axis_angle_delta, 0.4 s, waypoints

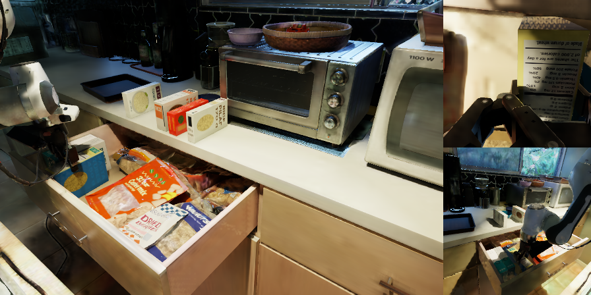R 376 316 157, 9 0 -100, -4 100 0, 58. Camera 31 -589 673, 69 53 -49, 60 -80 -3

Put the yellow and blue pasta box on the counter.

position: 0.4 -0.1 13.2; rotation: -0.30 0.57 -0.77 0.1; gripper: 1.8
